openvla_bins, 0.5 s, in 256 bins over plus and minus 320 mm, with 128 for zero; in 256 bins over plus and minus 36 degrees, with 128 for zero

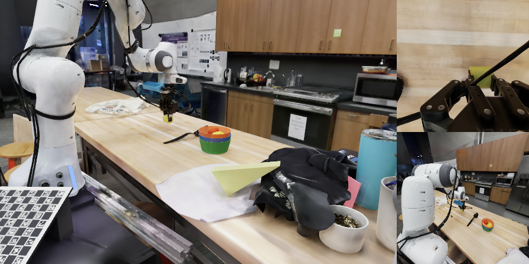R -145 -64 1316, -2 96 27, -63 -22 74, 30. Camera 344, 1 -96 -27

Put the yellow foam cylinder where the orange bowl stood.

128 134 130 128 128 128 0
